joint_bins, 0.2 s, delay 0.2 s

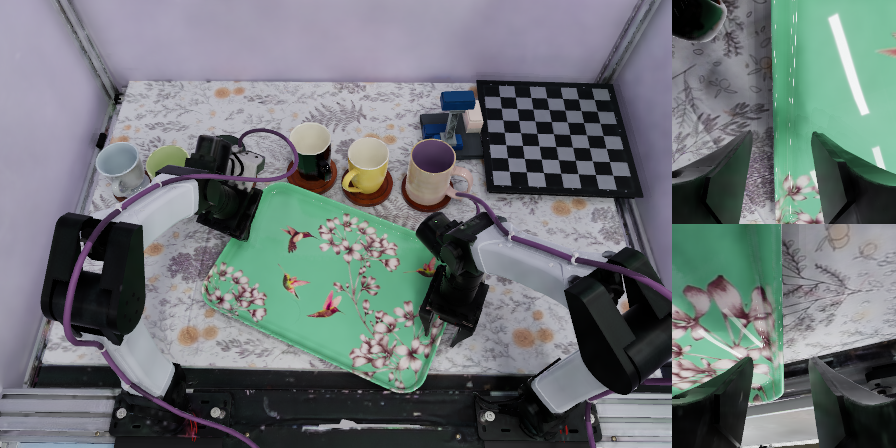R joints 34 88 48 -55 -5 58, 140 -158 35, -11 2 -99, -42 -91 3, 44. L joints -11 98 61 -30 6 13, 346 230 43, 37 -17 -91, -42 -91 1, 43. Camera -176 4 948, 51 3 -86, 1 -100 -2

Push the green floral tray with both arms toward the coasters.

129 130 127 129 129 128 126 128 129 126 131 128 128 126
